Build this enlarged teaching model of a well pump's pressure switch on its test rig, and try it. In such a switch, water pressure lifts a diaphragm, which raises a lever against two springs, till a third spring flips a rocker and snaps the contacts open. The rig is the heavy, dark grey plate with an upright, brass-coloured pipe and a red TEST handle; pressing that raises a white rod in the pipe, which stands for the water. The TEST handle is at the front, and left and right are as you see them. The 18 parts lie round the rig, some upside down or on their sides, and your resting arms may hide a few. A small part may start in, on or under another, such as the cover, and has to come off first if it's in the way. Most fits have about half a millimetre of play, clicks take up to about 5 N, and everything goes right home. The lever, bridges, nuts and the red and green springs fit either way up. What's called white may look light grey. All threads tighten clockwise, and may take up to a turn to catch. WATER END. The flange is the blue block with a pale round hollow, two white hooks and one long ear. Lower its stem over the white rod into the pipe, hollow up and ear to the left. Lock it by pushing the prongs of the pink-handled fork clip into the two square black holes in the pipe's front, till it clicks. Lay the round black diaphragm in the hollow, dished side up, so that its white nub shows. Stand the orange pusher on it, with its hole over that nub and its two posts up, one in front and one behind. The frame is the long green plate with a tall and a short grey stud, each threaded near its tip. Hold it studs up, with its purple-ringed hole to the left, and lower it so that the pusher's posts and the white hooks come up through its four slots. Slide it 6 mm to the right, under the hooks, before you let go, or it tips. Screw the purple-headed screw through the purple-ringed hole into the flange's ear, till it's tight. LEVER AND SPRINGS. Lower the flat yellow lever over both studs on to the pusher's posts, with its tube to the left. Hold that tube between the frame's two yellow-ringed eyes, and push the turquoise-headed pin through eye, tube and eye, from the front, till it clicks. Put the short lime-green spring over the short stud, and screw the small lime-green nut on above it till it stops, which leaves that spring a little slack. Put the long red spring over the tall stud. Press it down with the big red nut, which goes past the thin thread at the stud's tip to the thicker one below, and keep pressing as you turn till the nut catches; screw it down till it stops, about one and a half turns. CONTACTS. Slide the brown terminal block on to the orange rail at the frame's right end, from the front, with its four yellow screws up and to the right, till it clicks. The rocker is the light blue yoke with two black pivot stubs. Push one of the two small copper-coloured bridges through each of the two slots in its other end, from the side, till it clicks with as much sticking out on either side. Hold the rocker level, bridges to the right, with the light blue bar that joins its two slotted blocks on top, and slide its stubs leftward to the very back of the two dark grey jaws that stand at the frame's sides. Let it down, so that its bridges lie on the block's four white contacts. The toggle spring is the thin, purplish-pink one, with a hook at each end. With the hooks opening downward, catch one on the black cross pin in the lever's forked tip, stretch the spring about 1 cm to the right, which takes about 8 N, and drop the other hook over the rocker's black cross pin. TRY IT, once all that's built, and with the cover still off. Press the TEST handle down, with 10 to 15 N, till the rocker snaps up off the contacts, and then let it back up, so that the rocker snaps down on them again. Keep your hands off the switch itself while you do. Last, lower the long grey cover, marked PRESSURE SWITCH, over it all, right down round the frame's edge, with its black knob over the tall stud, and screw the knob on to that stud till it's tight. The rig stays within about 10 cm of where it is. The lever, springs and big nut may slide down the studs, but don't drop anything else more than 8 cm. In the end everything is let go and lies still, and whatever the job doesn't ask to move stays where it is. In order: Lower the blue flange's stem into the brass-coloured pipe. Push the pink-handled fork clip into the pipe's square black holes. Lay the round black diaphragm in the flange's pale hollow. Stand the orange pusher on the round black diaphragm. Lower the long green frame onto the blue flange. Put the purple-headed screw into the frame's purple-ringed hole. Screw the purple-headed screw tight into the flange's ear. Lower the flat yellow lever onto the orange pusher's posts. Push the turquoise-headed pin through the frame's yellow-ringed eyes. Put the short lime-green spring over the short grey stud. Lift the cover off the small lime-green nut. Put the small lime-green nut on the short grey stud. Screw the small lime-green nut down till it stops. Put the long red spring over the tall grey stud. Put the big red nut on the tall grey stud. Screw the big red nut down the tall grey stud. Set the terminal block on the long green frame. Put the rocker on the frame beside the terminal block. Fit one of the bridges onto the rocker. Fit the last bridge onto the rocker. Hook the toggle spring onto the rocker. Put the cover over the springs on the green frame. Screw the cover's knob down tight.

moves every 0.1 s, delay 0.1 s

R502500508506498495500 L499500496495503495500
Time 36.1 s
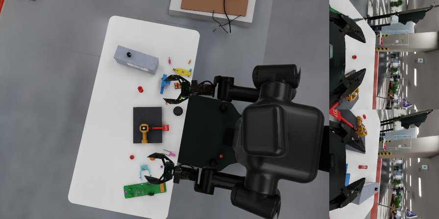C584 R493761307402519504504498600095e642737296 L469761205402511514513496599095e617738180

R504500516511496490500 L499500492489505490500
R503493522513495489500e498501549 L498493489487506491500e486495454
R503493521514494489500e495500558 L498493490487507492500e480494447
R503491520514492490500 L498494491485508492500
R503493520513492490500 L497493492486508493500
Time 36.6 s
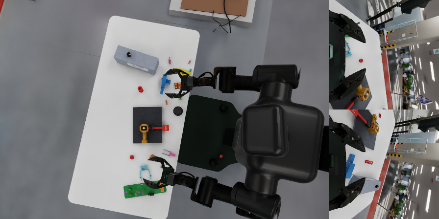C584 R495762315407538501493478597095e640738313 L470763201407532519524512596095e612736164

R502493522513493490500 L496492493487509494500
R502494521512492490500 L497494492486509494500e470493469
R502493520512491490500 L496493492486509494500
R503494522512491490500 L496493493486509494500
R502494521511490490500 L496493494486510495500
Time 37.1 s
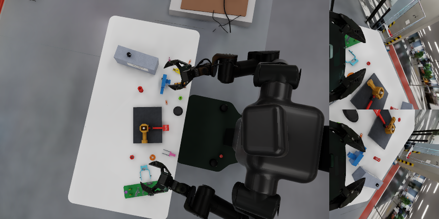C584 R498762325417556497471462588095e631734335 L469763197417551523542531585095e598733148

R503496521511490489500 L497494495487511495500
R503495522511489490500 L497495493487511495500
R503497521510489490500 L497495493487511495500
R503498523510489489500 L497496494487511495500
R504497523510488489500 L498497494488511494500
